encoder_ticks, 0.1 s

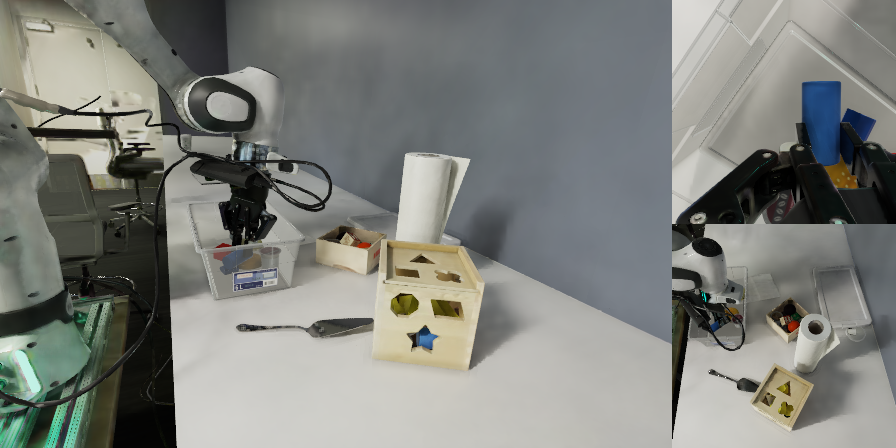R joints 3 -18 4 -154 1 128 -29, 346 40 72, -16 -2 -99, -58 81 8, 28. Camera 217 -640 351, 43 85 -31, 90 -44 4
2084,1844,2090,292,2055,3501,1719,28

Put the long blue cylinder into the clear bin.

2079,1884,2092,298,2033,3538,1709,0
